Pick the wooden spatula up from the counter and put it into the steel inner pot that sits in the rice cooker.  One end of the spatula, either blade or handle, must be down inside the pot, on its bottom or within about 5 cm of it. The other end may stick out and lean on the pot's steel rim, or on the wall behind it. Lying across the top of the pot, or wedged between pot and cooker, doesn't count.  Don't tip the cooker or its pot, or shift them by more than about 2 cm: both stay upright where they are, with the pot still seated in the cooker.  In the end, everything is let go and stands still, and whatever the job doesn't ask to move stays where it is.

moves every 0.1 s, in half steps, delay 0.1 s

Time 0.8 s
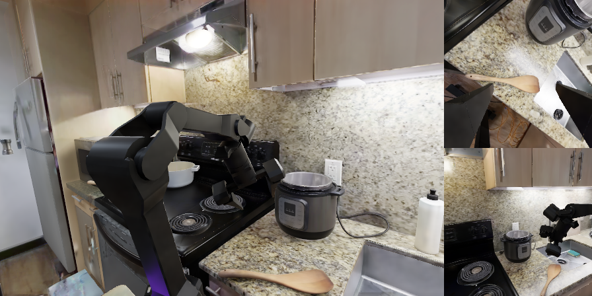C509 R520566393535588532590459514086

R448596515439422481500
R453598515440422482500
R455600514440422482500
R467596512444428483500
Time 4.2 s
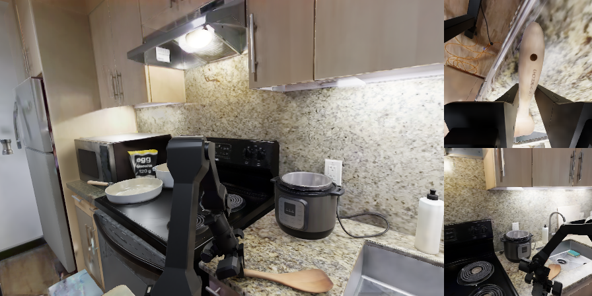C509 R512620396539592494517500599016

R501484503504500500490
R501466503506502500490
R505434513518506503490
R509414521530510506490
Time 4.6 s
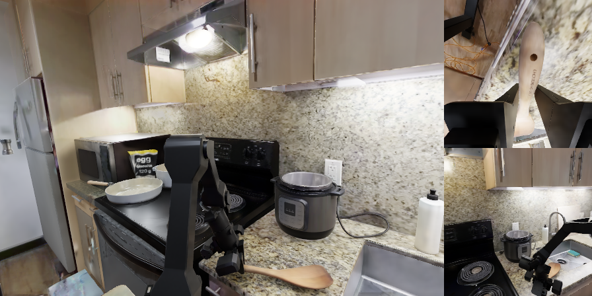C509 R512614397538593498518495598016

R517390533548514509490
R521374543563516511490
R522366546570516509490
R523366549572516508490
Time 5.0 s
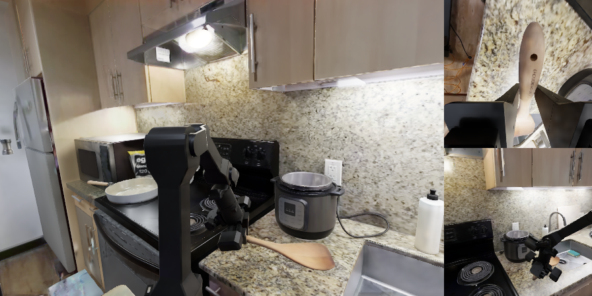C509 R516590405534589531530459586016

R526366547574512505490
R527364546576512504490
R525362543575510503490
R525362543573510502490
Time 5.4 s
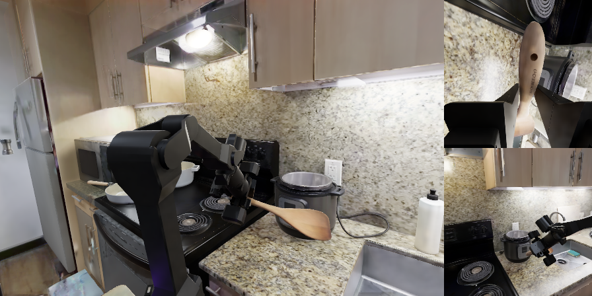C509 R522563416537563568538423551016

R528362542572510504490
R529360540574510505490
R531360539575512512490
R533362542577512517490
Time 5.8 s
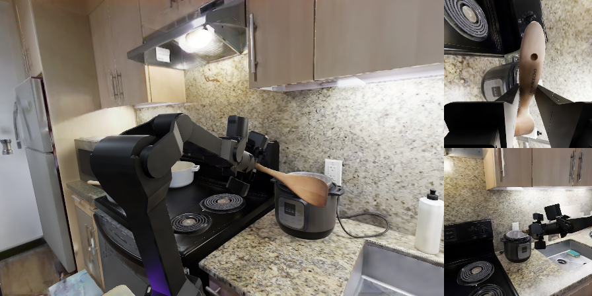C509 R528536425542524588544410504016

R534382542577514528490
R536398543577514534490
R535428545571510542490
R535454545568506545490
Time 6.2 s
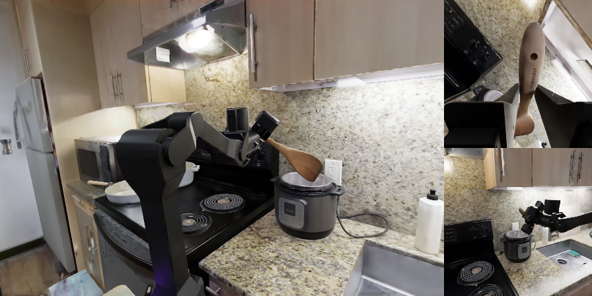C509 R536516434551488585559433455016

R533482540558504543490
R526496537547502537490
R518502525533500525490
R513504516521500517490
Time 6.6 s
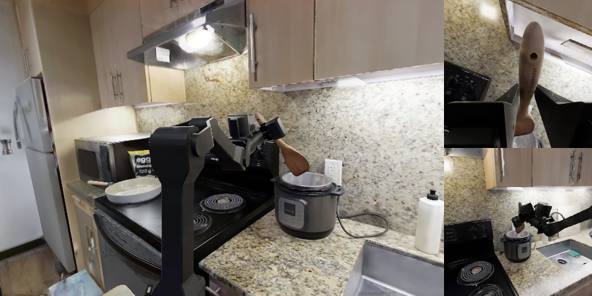C509 R541515442558474577571469436016

R505502509510500508490
hold
hold
hold
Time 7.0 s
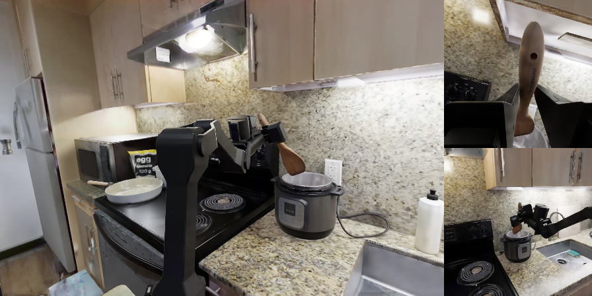C509 R542515443560473576571474435016

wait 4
R508518501502502501490
R518532499506502502490
R535566499510504506490
R546590499511506511490
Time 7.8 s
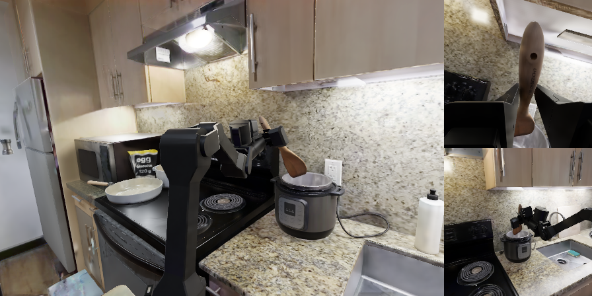C509 R545521443561471574571477433016

R551602502512508512490
R550598504513508510490
R544588508514506508490
R539582510511504509490
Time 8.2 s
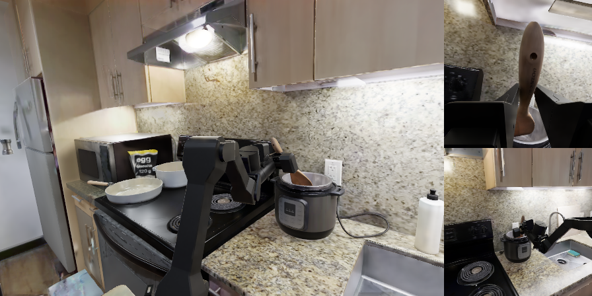C509 R555541443567470568568488428016

R532566511510504506490
R528560511508502506490
R522546509507502505490
R517536511507502505490
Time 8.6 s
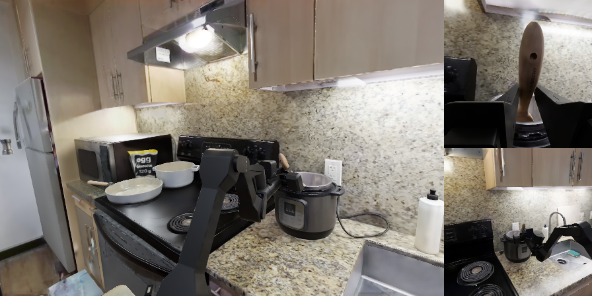C509 R561553445569468565567495426016

R512524507506502502490
R509522504
R506514502
R503506503
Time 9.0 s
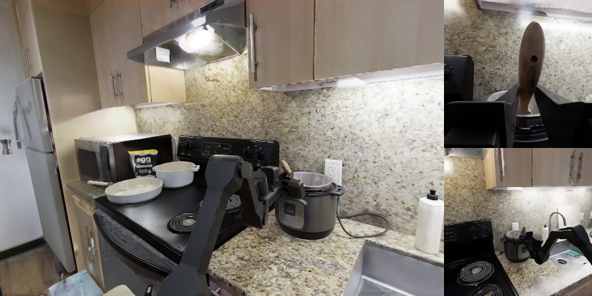C509 R562557446570467563566498425016

hold
hold
hold
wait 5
R498500499502500501540
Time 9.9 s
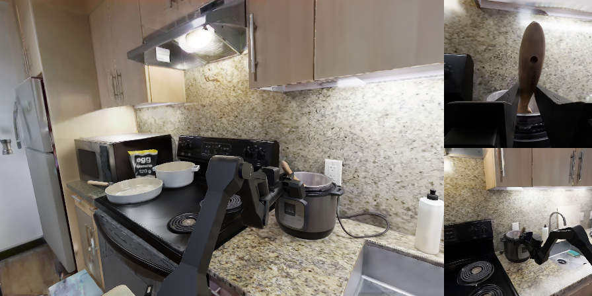C509 R562557446570467563566498425016

R499500497500500500540
R499500497500500500540
R499500497500500500540
R487496490497498503525
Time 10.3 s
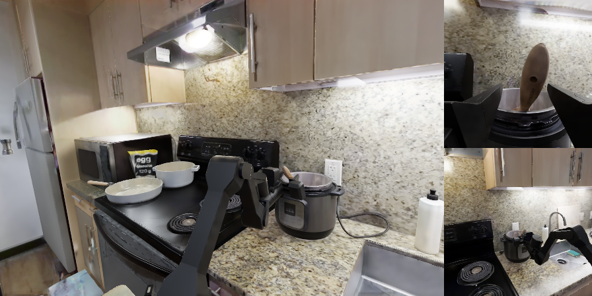C509 R562558446570468563566498425072

R477494482491498505514
R460482466486496507500
R448474453480494511500
R446468454478494511500
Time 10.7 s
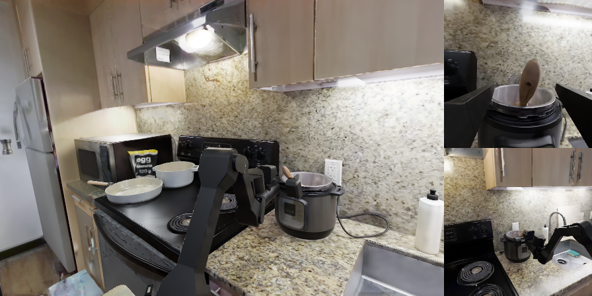C509 R556555439570478568568494427085

R450464458481494509500
R465472470486496507500
R478480480491498505500
R489488491
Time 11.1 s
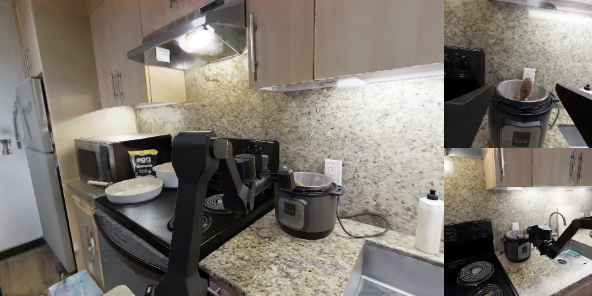C509 R548549434569490572571490430085

R498494495
hold
hold
hold
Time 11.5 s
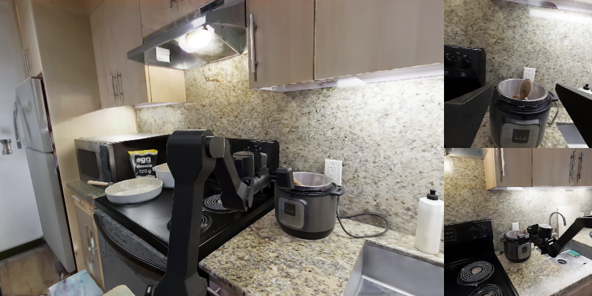C509 R548549433569490572571490430085

hold
hold
hold
hold
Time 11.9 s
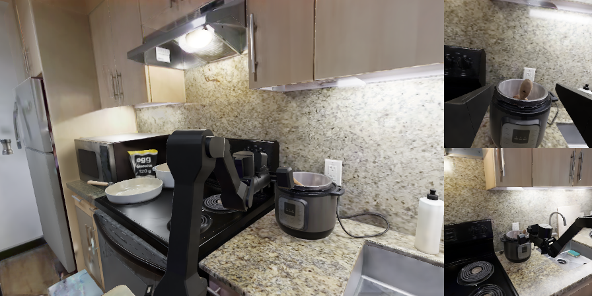C509 R548548433569490572571490430085

hold
hold
hold
hold
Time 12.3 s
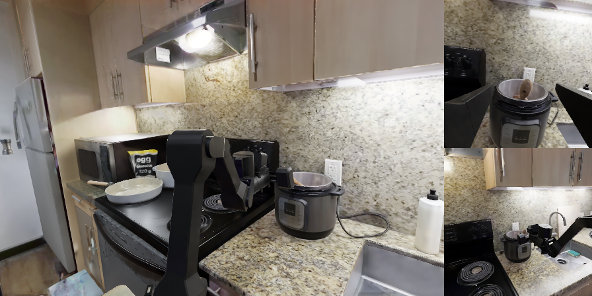C509 R548548433569490572571490430085

hold
hold
hold
hold
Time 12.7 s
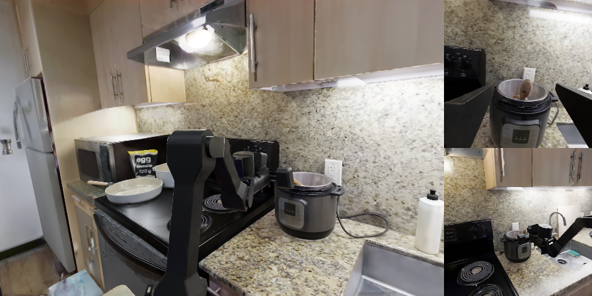C509 R548548433569490572571490430085

done
